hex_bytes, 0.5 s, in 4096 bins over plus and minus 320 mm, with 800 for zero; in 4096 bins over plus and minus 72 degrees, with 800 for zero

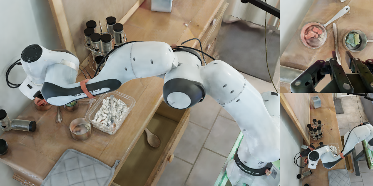R -343 1081 877, -1 97 26, 100 -1 9, 24. Camera 1462, 0 77 64, 100 0 0

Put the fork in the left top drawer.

7DB80094F80C8027C4B86
